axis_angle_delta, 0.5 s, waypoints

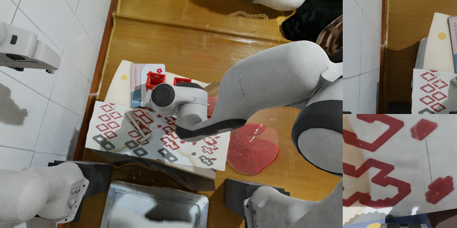R 336 25 15, 13 -3 -99, 23 97 0, 7. L 331 408 313, 2 -1 -100, 3 -100 1, 78. Camera 114 -10 806, 25 3 -97, 11 -99 0

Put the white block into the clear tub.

right position: 0.0 -0.4 7.3; rotation: -0.43 -0.62 -0.66 0.7; gripper: 0.5
